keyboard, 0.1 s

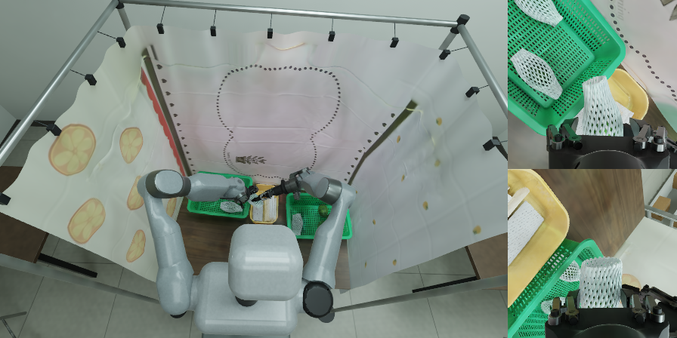R 31 1267 579, -84 52 -12, -36 -72 -60, 58. L 14 1259 592, 24 91 32, 73 -39 55, 78. Camera 1468, 2 85 52, 100 -2 0

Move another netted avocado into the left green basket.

R> x5 L> x5
